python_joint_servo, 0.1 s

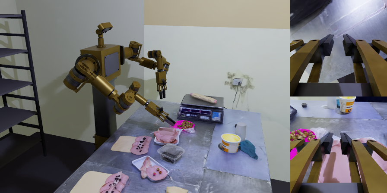R joints -43 86 18 -90 -12 95 80, 556 -107 99, 85 2 -53, 2 -100 -1, 18. L joints 20 64 -30 -117 -74 115 -68, 369 275 147, 13 -7 -99, -47 -88 0, 22. Camera 932 -1743 914, -32 88 -34, 94 34 0
right.servo_j([-0.742, 1.503, 0.320, -1.566, -0.201, 1.652, 1.390])
right.gripper.move(0.018)
left.servo_j([0.347, 1.120, -0.524, -2.044, -1.291, 2.001, -1.194])
left.gripper.move(0.022)

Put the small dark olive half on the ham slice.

right.servo_j([-0.758, 1.588, 0.289, -1.441, -0.246, 1.516, 1.386])
right.gripper.move(0.017)
left.gripper.move(0.023)
